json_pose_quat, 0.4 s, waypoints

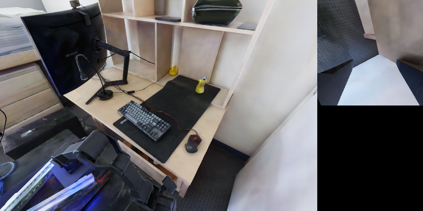R 167 -383 -126, 45 -14 -88, 84 -27 47, 84. Camera -6 -467 618, 63 42 -65, 56 -83 0
{"arm": {"position": [0.167, -0.383, -0.126], "rotation": [0.196, 0.784, 0.572, 0.144], "gripper": 0.084}}

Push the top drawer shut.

{"arm": {"position": [0.183, -0.385, -0.151], "rotation": [0.242, 0.758, 0.591, 0.134], "gripper": 0.085}}
